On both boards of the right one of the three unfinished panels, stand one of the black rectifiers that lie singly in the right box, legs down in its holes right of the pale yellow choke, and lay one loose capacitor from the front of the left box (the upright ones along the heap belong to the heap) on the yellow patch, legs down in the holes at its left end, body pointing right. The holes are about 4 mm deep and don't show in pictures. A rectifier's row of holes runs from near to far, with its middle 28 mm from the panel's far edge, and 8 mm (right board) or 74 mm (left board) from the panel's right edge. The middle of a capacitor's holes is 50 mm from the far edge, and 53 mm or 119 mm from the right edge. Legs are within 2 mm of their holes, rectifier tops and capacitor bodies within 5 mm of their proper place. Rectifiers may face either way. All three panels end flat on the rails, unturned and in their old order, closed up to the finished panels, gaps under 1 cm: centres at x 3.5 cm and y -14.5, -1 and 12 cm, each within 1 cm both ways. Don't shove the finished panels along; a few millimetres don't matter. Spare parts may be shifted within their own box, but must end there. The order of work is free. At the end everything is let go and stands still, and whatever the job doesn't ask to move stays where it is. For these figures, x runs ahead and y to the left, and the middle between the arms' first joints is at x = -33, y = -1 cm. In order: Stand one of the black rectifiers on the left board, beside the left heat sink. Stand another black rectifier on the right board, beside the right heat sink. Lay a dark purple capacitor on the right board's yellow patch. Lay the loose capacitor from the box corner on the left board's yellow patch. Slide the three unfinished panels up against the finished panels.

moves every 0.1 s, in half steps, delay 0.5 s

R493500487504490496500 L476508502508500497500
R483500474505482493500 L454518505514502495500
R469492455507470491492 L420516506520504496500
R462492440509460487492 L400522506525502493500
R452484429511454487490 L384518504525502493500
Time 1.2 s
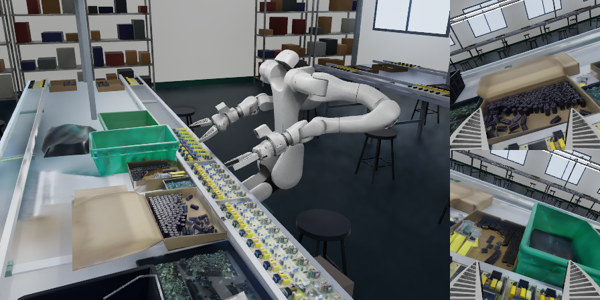C520 R461668754412539472458469585119e619630786 L503658627412534466475527593119e655603629

R450480425513452489494 L373512501526504495500
R446482425513450489490 L374514491523514486500
R444484427515448486493 L380516482518524476500
R441484434517450486490 L410506469503538470500
R443484436517450488494 L440498460495550466500
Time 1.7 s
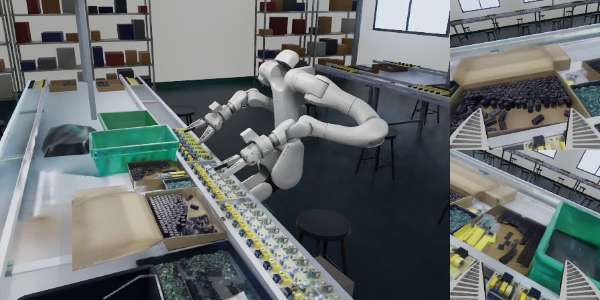C520 R456671746426551455436469570110e597648796 L489669631415547476477509597119e642617621

R444486445519454490492e311412536 L469496457489548467500
R445486453519458492495e330396526 L481482450485544471500
R441486474522464498493 L485474455486538479500
R445482477520466498500 L486466461488532483500
R454480479518470500495 L491476473488530483500e432438489
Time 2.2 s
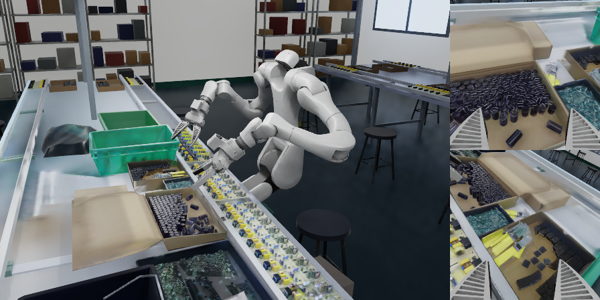C520 R446671727461567436408475531093e540655813 L465680634427569505501493600119e608620604

R452478483517476504500e415428475 L490474477490530485500e435438493
R455488491519478506500e430426481 L487466471489530487500
R459484492517480506500 L488470477490532485500
R465484492517480506500 L488474485490538481500
R471492493519480506500 L486472481488542481500
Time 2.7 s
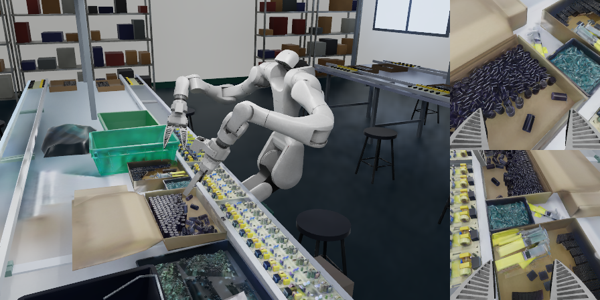C520 R439674717492580441402484491082e504636814 L465685629454586521537497593119e585601596

R471490495519480508495 L486472483488546479500
R469490495521480510495 L490478483487548475500
R471498495523478512500 L490482485490544477500e399400553
R469496493525476511500 L478466482490538485500
R467506495531472513500e455418434 L472462479489538489500
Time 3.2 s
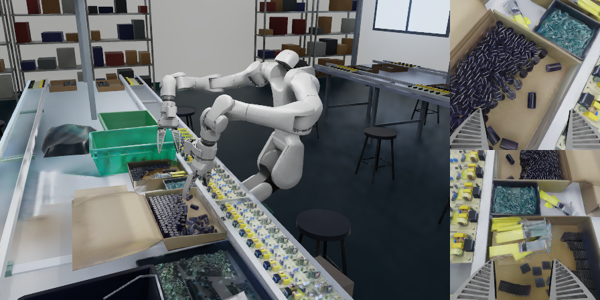C520 R432679716502590457406487469080e488621808 L469686623480595523562494578119e566588596

R461506494534468515500 L480474484488538485500
R466496483527472511495 L481476490491530489500e418444599
R477502488523478510495e479452434 L477476494491524493500
R487496489511488505500 L480484498494514499500
R496490484 L490492503
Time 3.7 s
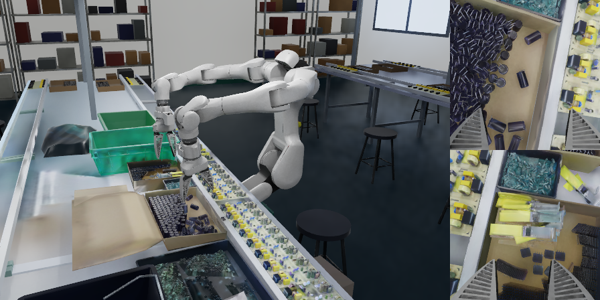C520 R428685719503598482415493449075e478606799 L473688619512598517584481551119e543571607

R501494492
R505498493
R505498493
R505498493
R504498496
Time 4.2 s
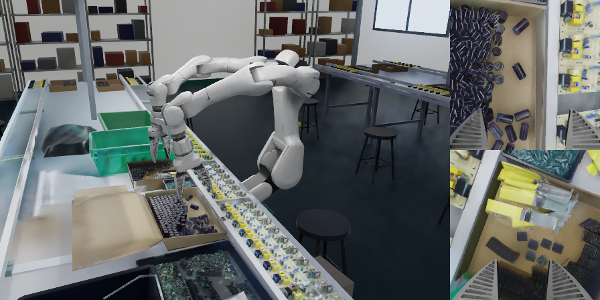C520 R421687719497600501425499434070e473594785 L472685617522597507590476536119e528561624

hold
hold
hold
R494506499500514500491
R487512495500526500491
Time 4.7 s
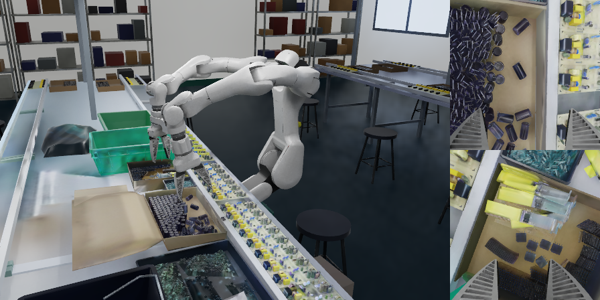C520 R422687718498600501425499433070e472594784 L471685617522597507590476535119e528561624

R477522494500542500481
R473528493502554500486e495500456
R473532495502560500480e497502448
R465524492502558502487
R467526491500558502486
R475534493502560500494
R479548496502552498500
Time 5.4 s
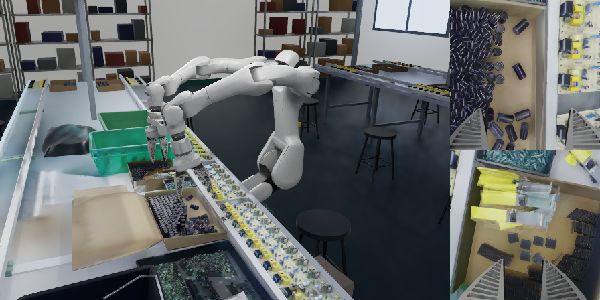C520 R419689717498600501412499452049e472596780 L471685617523597507590476535119e528561624

R483562496502544498500
R496560498502524498500e517532450
R506552499502508500500e510520479
R500528500
R502516502
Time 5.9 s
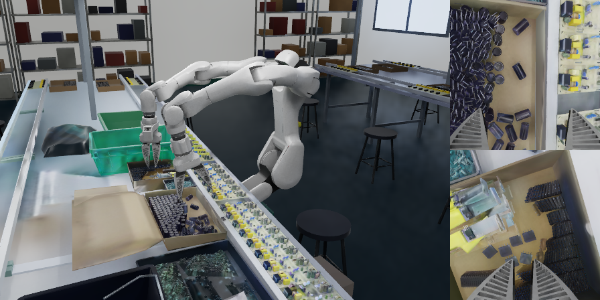C520 R411695715498600502400498501025e473600766 L471685617523597507590476535119e528561624

R504510502
R502506502
R502504502
R502504504
R502504504
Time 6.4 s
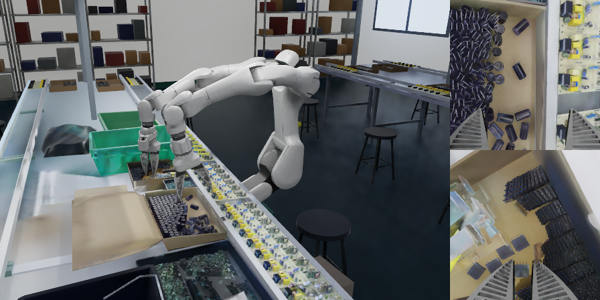C520 R410705714498600503401498516025e476606756 L471685617523597507590476535119e528561624

R502504502
hold
hold
hold
hold
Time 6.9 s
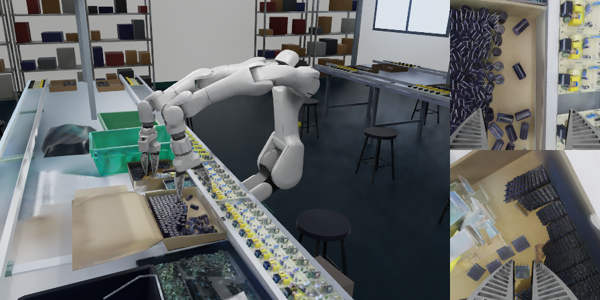C520 R411706714498600503401498516025e476606756 L471685617523597507590476535119e528561624

R498502500
R498504500
R500506498
R500506500
R500506500
R500506500
R498504500
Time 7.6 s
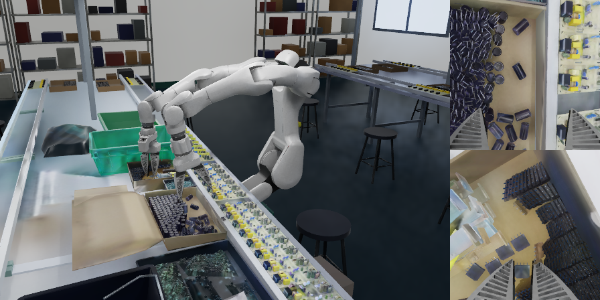C520 R410706715498600503401498517025e476607756 L471685617523597507590476535119e528561624

hold
hold
hold
R498500500
R500500498
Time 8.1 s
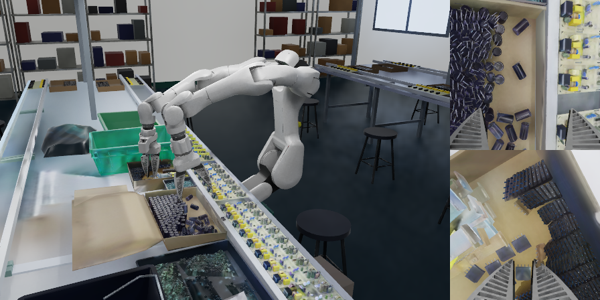C520 R411708714499600503401499517025e476608756 L471685617523597507590476535119e528561624

R500500498500498500487
R500500500500500500487 Le495496509
R500500502500500500492 Le495496509
R500500502500500500493 L492498501
R498500502500500500493
L500504496
L502502498
